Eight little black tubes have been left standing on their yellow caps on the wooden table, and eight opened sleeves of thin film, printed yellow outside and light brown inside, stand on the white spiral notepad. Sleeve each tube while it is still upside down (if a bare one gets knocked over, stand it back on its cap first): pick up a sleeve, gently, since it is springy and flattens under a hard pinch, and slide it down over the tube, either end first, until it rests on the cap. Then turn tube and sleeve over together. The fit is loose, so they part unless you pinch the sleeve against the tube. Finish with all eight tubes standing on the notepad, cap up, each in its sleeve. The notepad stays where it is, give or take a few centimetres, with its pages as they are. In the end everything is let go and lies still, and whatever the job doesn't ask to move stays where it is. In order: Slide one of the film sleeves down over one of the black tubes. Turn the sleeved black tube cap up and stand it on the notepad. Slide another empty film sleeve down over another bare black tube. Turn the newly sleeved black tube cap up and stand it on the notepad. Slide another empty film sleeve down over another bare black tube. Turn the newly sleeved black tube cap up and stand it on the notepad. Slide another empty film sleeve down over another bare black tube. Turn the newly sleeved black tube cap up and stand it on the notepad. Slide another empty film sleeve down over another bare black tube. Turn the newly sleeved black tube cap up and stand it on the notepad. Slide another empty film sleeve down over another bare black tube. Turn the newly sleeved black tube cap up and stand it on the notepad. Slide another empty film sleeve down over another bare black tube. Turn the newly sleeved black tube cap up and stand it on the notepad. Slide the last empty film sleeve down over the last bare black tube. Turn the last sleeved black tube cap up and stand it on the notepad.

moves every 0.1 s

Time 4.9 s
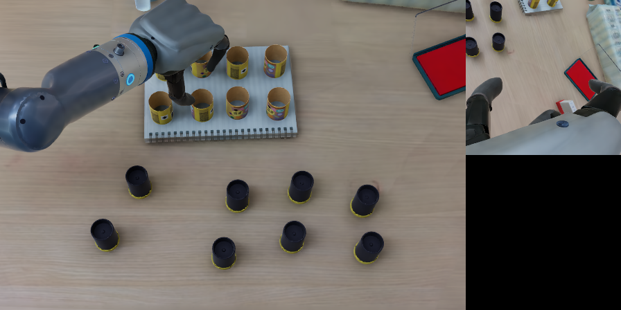C566 R582665330453574549536465587096e616600254 L490692365533592481550500587045e423597312

L501512499
L500511500
L501508500
L500508499
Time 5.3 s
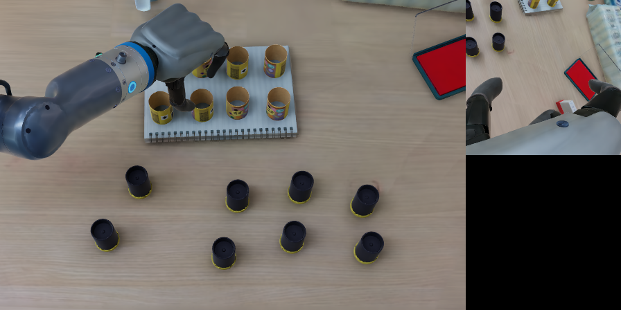C566 R582665330453574549536465587096e616600254 L490697365533593481550500586045e423601311

L501507499
L500507499
L500506500
L500506500
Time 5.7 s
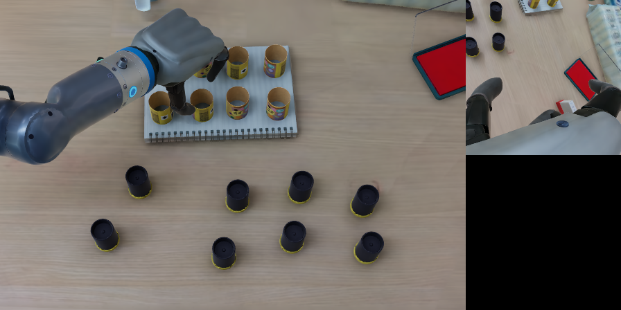C566 R582665330453574549536465587096e616600254 L490699365533592481550500586045e424604310

L501507499
L501507499
L500509499
L500511500
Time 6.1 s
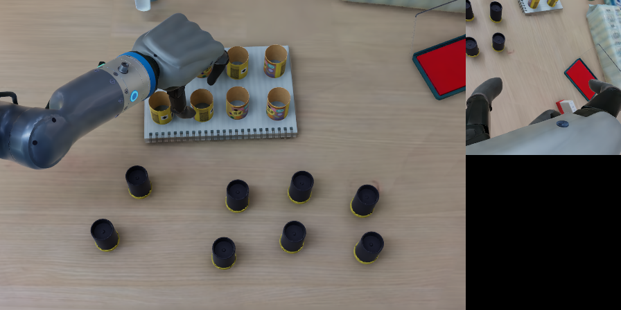C566 R582665330453574549536465587096e616600254 L490702365533592481550500587045e425606309

L500510499
L501506498
L501502499500500500482
L501501499500500500482
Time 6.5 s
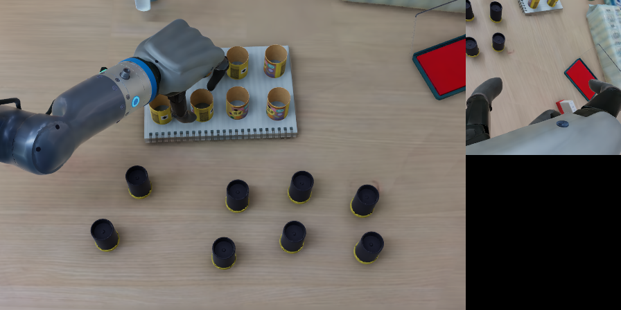C566 R582665330453574549536465587096e616600254 L490704365533592481550500586038e426608309

L500501500500500500491
hold
L500496500
L501492499
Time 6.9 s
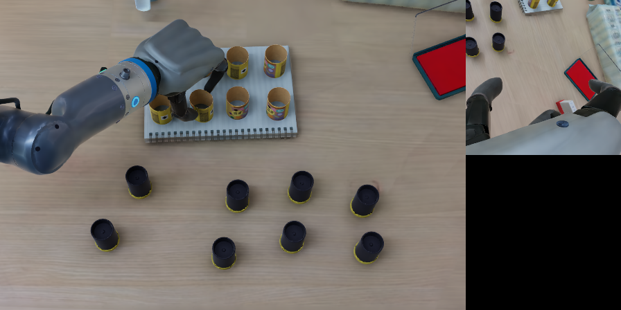C566 R582665330453574549536465587096e616600254 L490704364533592481550500586033e425607309

L500477501
L501465501
L503462495
L506467485500501500500
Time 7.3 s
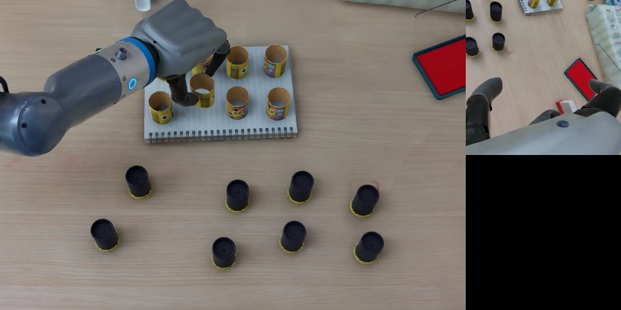C566 R582665330453574549536465587096e616600254 L491692364533593481551499586033e423598312

L509483474
L511494470500502500500
L507501478
L507501481
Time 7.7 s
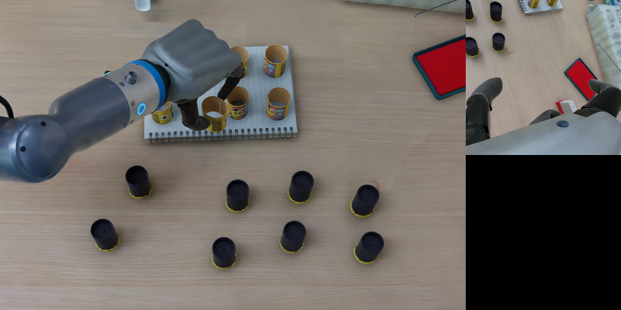C566 R582665330453574549536465587096e616600254 L495688353532593480553500585032e423593313

L508501477501501500500
L512502471499503500500
L509501477
L507501482500502500500
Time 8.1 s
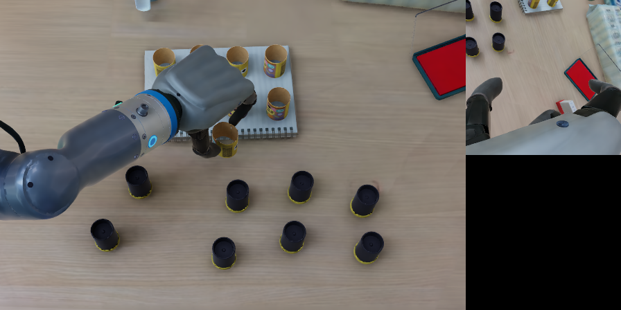C566 R582665330453574549536465587096e616600254 L498688344531593479555500583032e425595313

L506502482
L504501486501502500500
L504501487500502500500
L503501490500502500500
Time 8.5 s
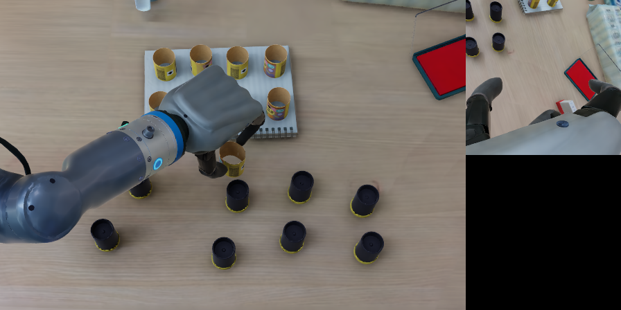C566 R582665330453574549536465587096e616600254 L501689337531592478558500582032e425597313

L503502491500503500500
L503502492
L502503493500502500500
L502503494500503500500
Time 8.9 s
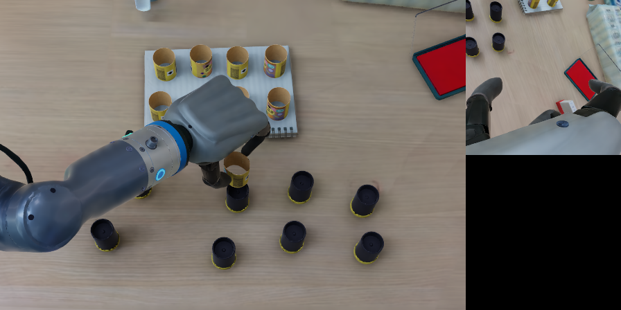C566 R582665330453574549536465587096e616600254 L502690334530592477560500580032e426598313

L501504495
L501504495500502500500
L501505495500502500500
L501506497500503500500
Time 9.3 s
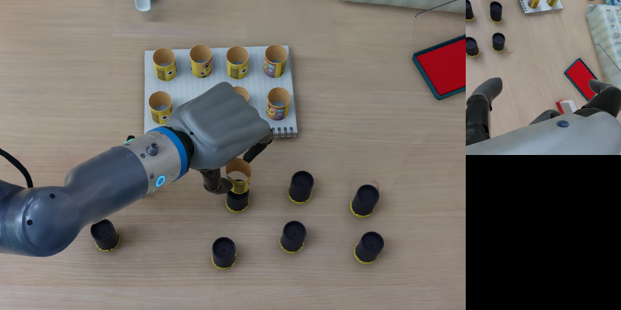C566 R582665330453574549536465587096e616600254 L502691333530592476563500578032e426599313

L501507497
L500504498
L500502498
hold
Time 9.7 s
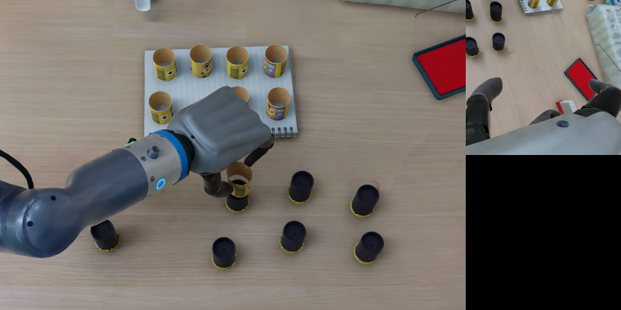C566 R582665330453574549536465587096e616600254 L503692332529592476564500577032e426600312

hold
L499505499501501499500
L499509499502501498500
L499508499
L500505499
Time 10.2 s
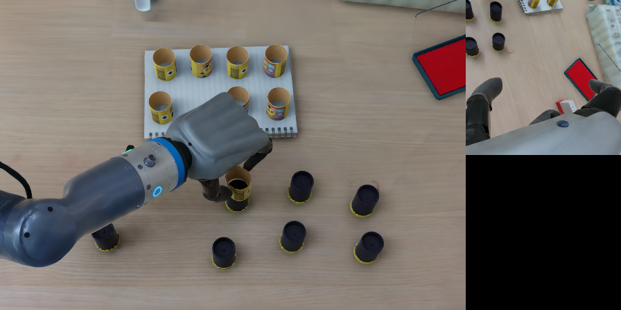C566 R582665330453574549536465587096e616600254 L502695332531592477564498576032e425603311

L500504500
L500504500
L500504500
L500505499
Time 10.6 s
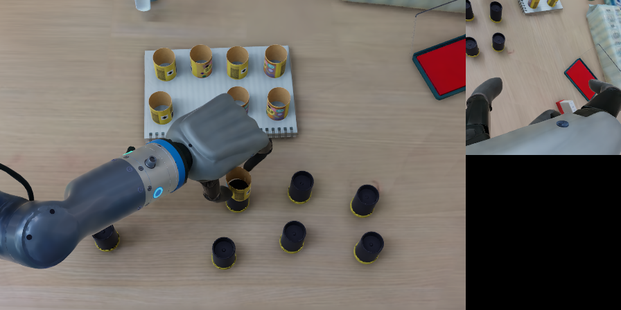C566 R582665330453574549536465587096e616600254 L502696332531592477564497577032e425604310

L500507499
L500508499
L500512499
L500516499
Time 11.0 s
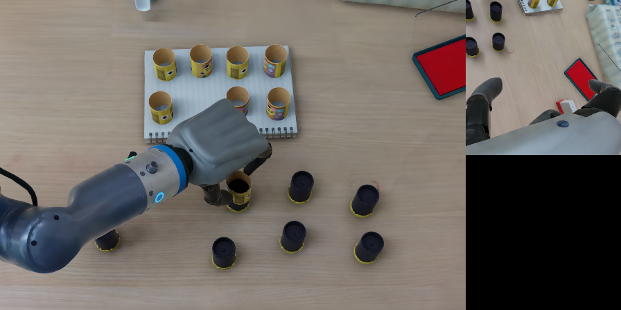C566 R582665330453574549536465587096e616600254 L503699332531592477564497577032e426607309

L500518499
L500517499
L500513499
L499510499
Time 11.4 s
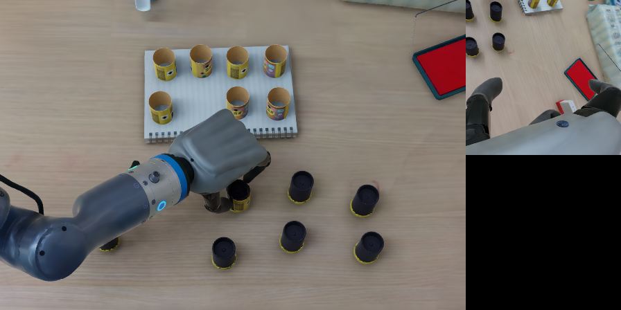C566 R582665330453574549536465587096e616600254 L503706332531592477564497577032e427611307

L500505499500500500494
L499503498499500501494
R489500501499498505460 L499502498
R478501503498495509460 L499501499
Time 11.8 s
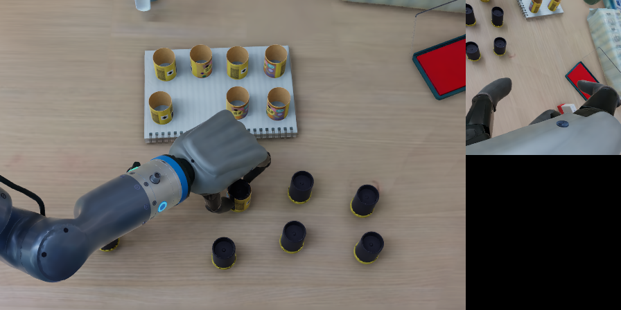C566 R579665330449572547536468588066e616600254 L503706332531592477564497577031e427612307

R468502504498494509482 L499498499
R464502504499495508500 L499494499
R464502504499496508500 L500492500
R465501504498496509500 L501488502499498494500
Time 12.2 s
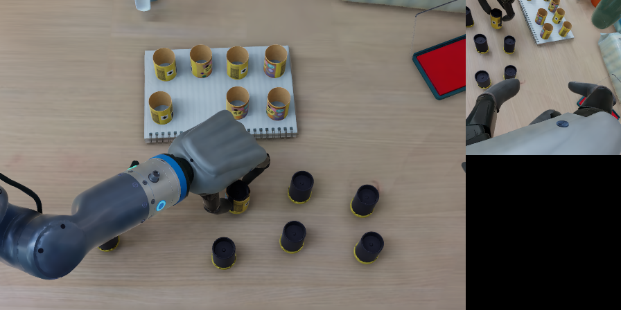C566 R566666332438566542533473591056e614604258 L502704331532592475564498577031e426610307

R463501505498496509500 L501484502496496488500
R468501504499496508500 L499485503497496489500
R468501504499496509500 L499485503497497489500
R466501504499496509500 L499482502496496487500
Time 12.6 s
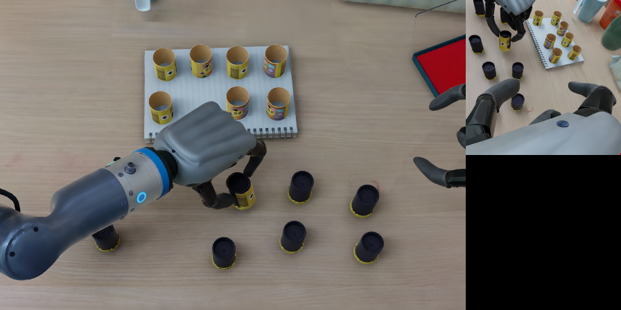C566 R552666333428559537531479593056e612609261 L502698332549583472558493581031e420611305

R472501504499497507500 L497486503498497491500
R472501504499497508500 L499485503497496489500
R468501505498496510500 L500481503495494485500
R475501503498496507500 L497486505498496491500
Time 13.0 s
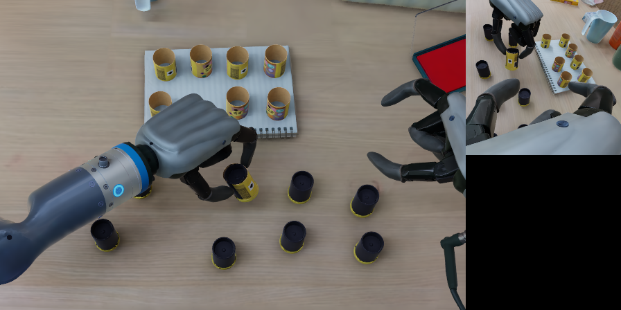C566 R542667335421551533529484594056e609614264 L502693332563572470552490585030e415611302

R476501503499497507500 L497485504498496490500
R471502504498497510500 L499480503495494485500
R466502504497496512500 L496479505495493484500
R469501504497496512500 L496479505495493485500
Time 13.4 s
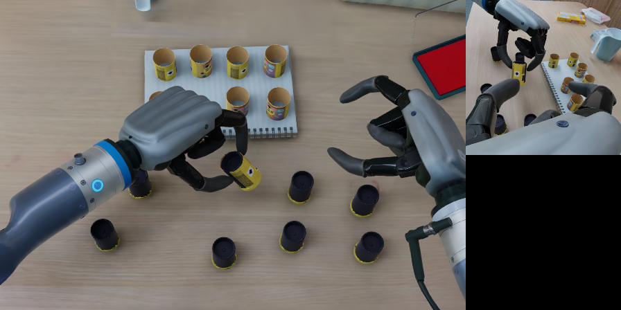C566 R529667336412539527526491596056e604619268 L501686333579554471541487590030e411613298

R473500503497496512500 L495479505495492485500
R476500502497496511500 L495479505494492484500
R481500502497497511500 L495480505493491484500
R483500502497497511500 L496481505493491485500
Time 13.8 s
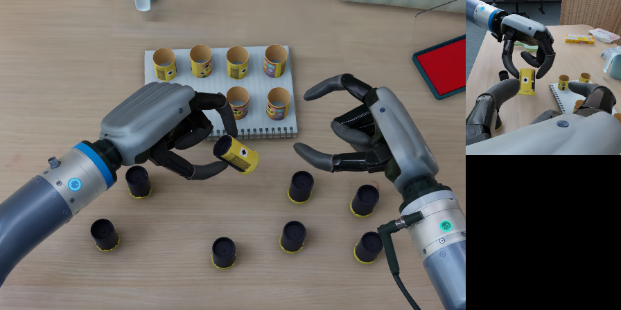C566 R520667337405524521522500598056e601622271 L499678334592532477527490596030e408615294

R485499501496496511500 L497481504493492485500
R487499501496496511500 L497482505493492485500
R489499501496497510500 L496484505492492485500
R490500501496497510500 L496486504491491485500
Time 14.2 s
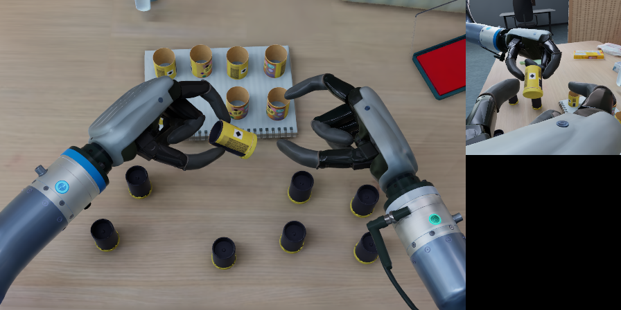C566 R516666337402509516517509598056e599623273 L497672336598510485515497599030e407618290

R491499500495497511500 L496487504491491486500
R493500500495497510500 L497488504491492486500
R495500500497498506500 L498492503495495491500
R496500500497497506500 L498494502494495491500
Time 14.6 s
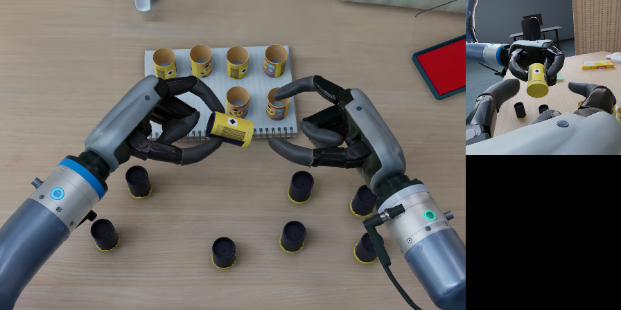C566 R513666338401497513512517598056e598623275 L496669336600492494506507600030e406620287

R495499500496497508500 L498493503492494488500
R496501500497498504500 L498495503494495492500
R495500499497497506500 L498495503494495491500
R494499500495497510500 L498494503491494487500
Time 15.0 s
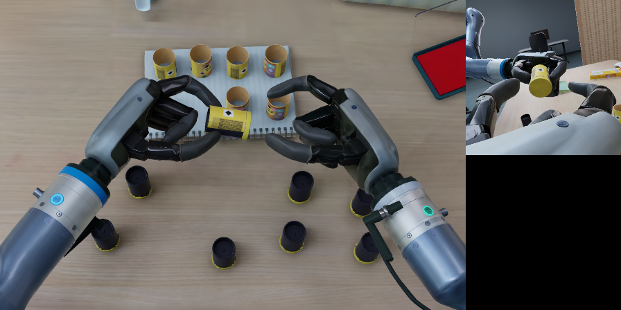C566 R512665338401487510506524597056e597623277 L496667337597477503501518598030e407623284

R493501499494496509500 L499496502490493486500
R493500499494496509500 L499496502489493486500
R496500499497497505500 L499497501494496491500
R498501499 L499499501499499497500
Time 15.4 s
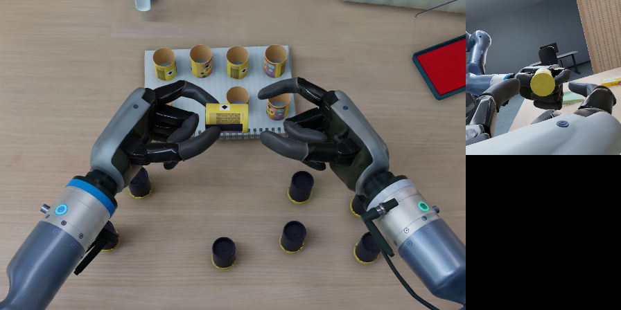C566 R510665338403477507500530595056e596623278 L496666337592464513498529596030e408625282

hold
hold
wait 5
R494501501500501499500
R487501503500501497500
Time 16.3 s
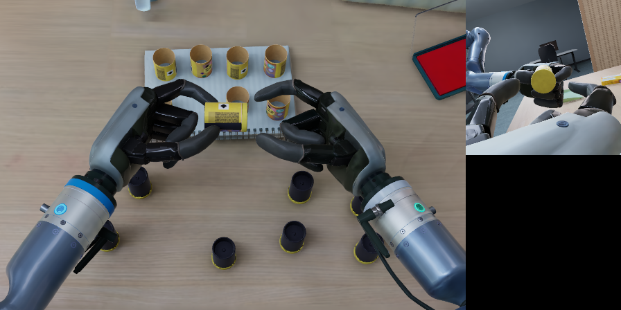C566 R508666338402479507501530595056e596623279 L496666337592464513498528596030e408625282

R483499503
R483498502
R488499501
R493499501
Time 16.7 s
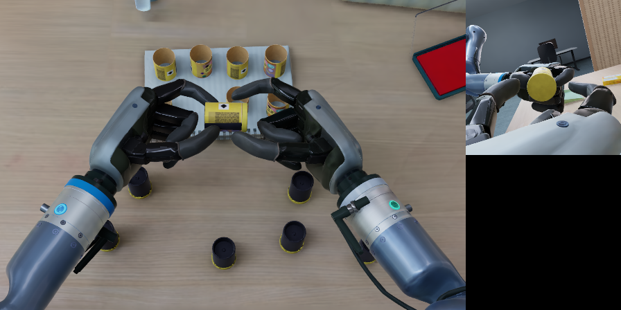C566 R502666338402480507501530595056e593626279 L496666337592464513498528596030e408625282

R498499501500501500471
R500499501500501500471
R501499501500501501489
R502500502
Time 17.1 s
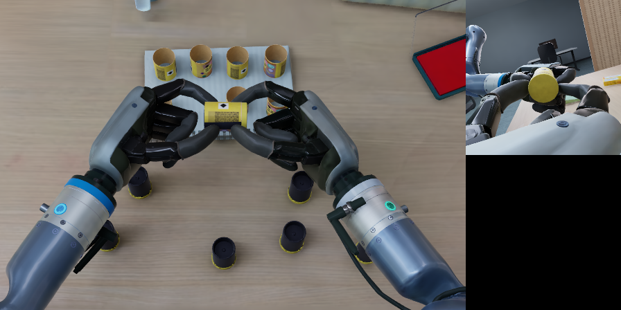C566 R501666338402480507501530595030e592626279 L496666337592464513498528596030e408625282

R502500502 L500500500500500500526
R502500502 L500500500500500500526
L500500500499500500513
L499500500
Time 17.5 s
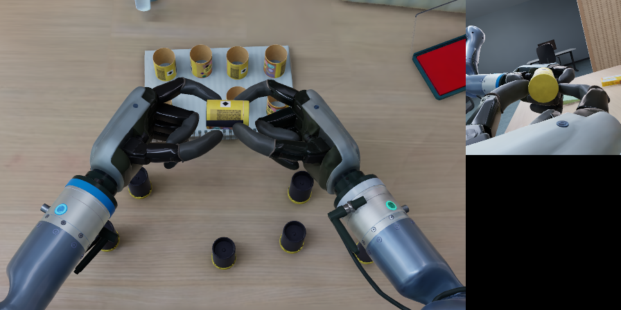C566 R502666338402480508502530595030e592626279 L496666337592463513498529596044e408625282

R507499500 L495501501
R514499500 L493501501
R510507512500499492500 L494507511500500507500
R502515525500497486500 L495513522500501513500
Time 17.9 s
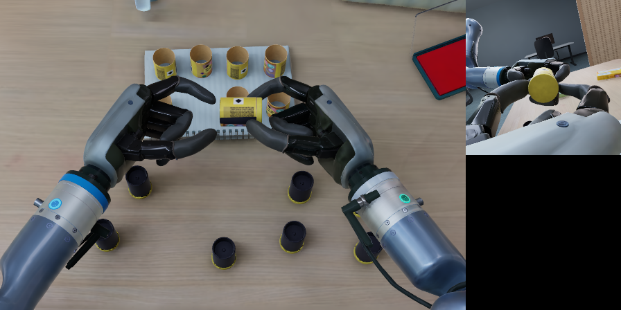C566 R506668342401487507503530595030e594623281 L494668340595470512496528596044e407623283

R499509522500498490500 L497509520499500510500
R499510520500498490500 L498512521499500509500
R498513523500498487500 L498516526499501511500
R499510522501499488500 L496514527500500511500
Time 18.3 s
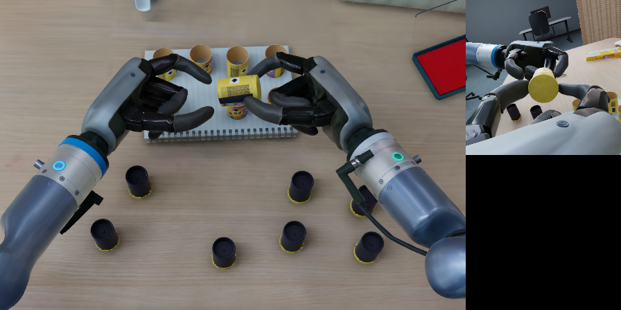C566 R506672351400504505506528596030e593619288 L493673349598485512493528596044e408620289

R499510522500499489500 L497514526499500511500
R498513524500498486500 L497517529499500513500
R499508520501499489500 L496512524500500510500
R498507518501499489500 L497512523500500510500
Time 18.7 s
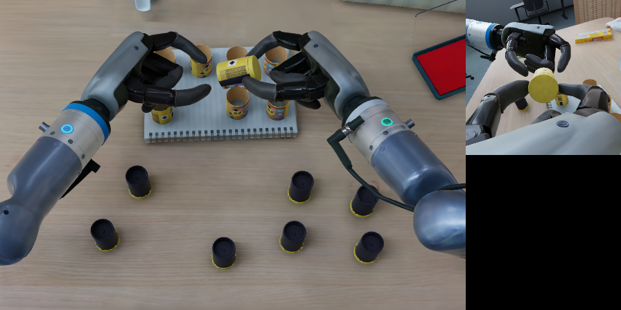C566 R505677359402521504509526596030e590615294 L492679359599501511489526596044e411617295

R498512520501498485500 L498517527500501514500
R499506516501498490500 L498509521500500509500
R499505513501498490500 L499509518500500510500
R499508515502498484500 L498514523500501515500
